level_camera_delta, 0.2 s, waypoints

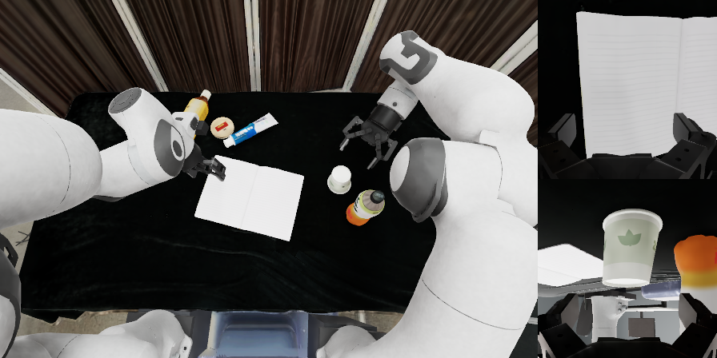R 247 748 356, -55 50 -67, 77 0 -64, 85. L -172 745 300, 27 96 -7, 93 -28 -23, 85. Camera 850, 0 93 36, 100 0 0

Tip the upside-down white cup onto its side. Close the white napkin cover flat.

R501502499500500500500
